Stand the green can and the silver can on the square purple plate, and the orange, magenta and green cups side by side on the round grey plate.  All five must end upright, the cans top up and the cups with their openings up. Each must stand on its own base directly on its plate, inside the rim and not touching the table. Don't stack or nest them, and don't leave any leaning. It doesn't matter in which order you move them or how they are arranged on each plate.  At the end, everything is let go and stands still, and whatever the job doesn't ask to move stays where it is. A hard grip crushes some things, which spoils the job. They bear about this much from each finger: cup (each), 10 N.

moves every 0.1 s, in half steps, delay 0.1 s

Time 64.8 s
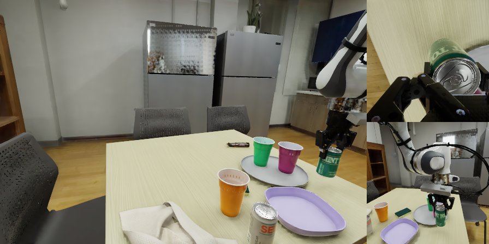C515 R632573396499600501401499483059e618427313

R447444437
R444448438
R435446433496502495490
R445452446
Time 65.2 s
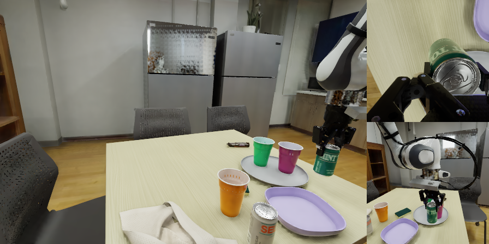C515 R624567389498600501401498483059e615422304

R441454443
R439456439
R431458433
R447464445
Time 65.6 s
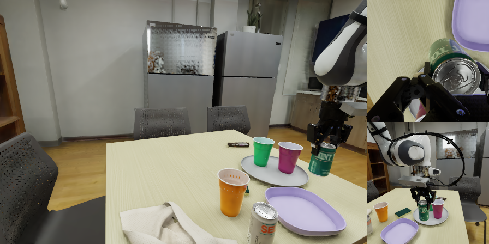C515 R614564383498600500401498483059e613419297

R445476443
R443490442
R434502438
R440526447
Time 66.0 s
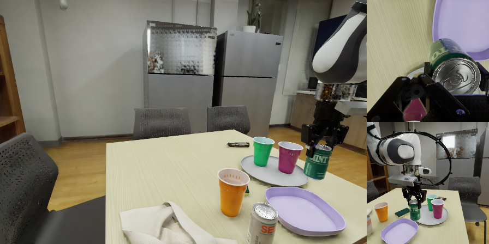C515 R605564375498600499401498483059e611418292

R450548457
R463560470
R479552482
R486552492
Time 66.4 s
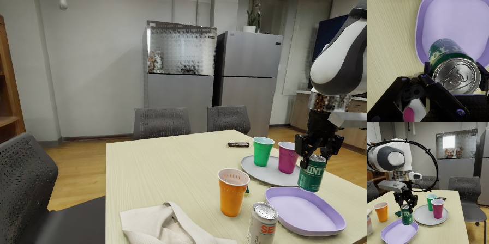C515 R598570368499600499401499483059e609418293

R492548501
R492544507
R492540507
R492532507
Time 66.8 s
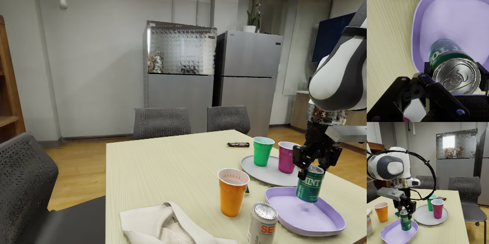C515 R597579367499600499401499484059e608421301

R493526510
R493520512
R495512514
R495512514
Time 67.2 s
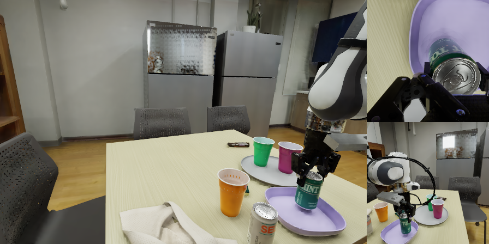C515 R596582366499600499401499484059e608423305

R495512514
R496514512
R496510512
R498504513
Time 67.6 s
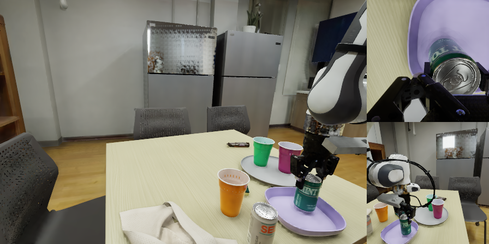C515 R596584366499600499401499484059e608424307

R498500513
R498496513
R499496512
R499496512
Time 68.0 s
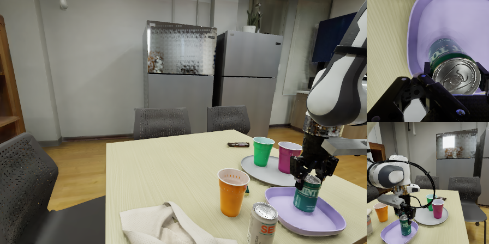C515 R596585367499600499401499484059e607424308

R498498509
R498498506
hold
hold
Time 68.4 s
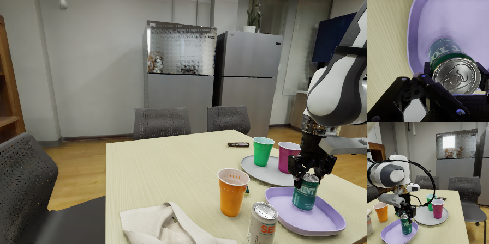C515 R596585368500600500401500484059e607424308

hold
hold
hold
hold
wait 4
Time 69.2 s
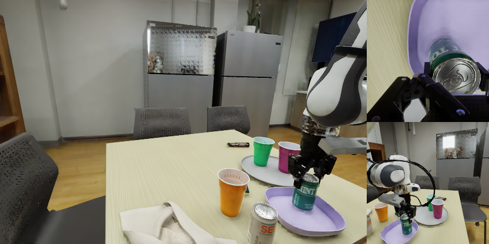C515 R596585368501600500401500484059e607424308

hold
R500500500500500500524
R500500500500500500524
R500500500500500500524
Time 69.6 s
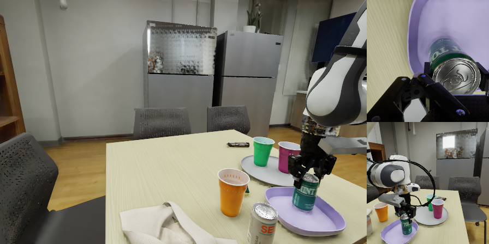C515 R596585368501600500401501484063e607424308

R501500498500500500515
R501502496500500500507
R501502496
R501502496
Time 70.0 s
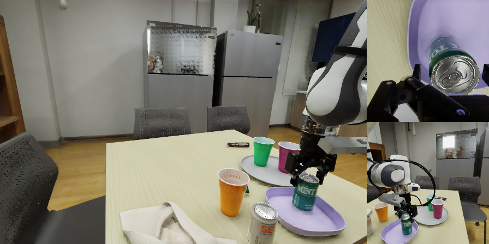C515 R596585368501600500401501484082e607424308

R501502496
R501502496
R501502496
R501502496
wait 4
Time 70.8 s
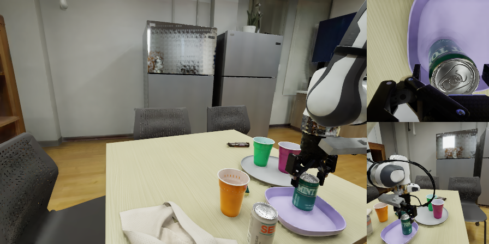C515 R596585368501600499401501484082e607424308

hold
R500478503
R500458503
R499420502
R498388496500502500500
R466380472499508502500
R435384446500512503500
